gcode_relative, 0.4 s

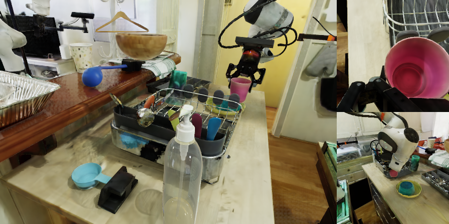R 444 -167 139, 8 66 -74, 99 -13 0, 71. Camera 399 615 390, 36 -82 -44, -91 -42 3

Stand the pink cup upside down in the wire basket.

G91 G1 X-4.1 Y-24.9 Z13.7 A-4.8 B-10.7 C9.7 S31.5
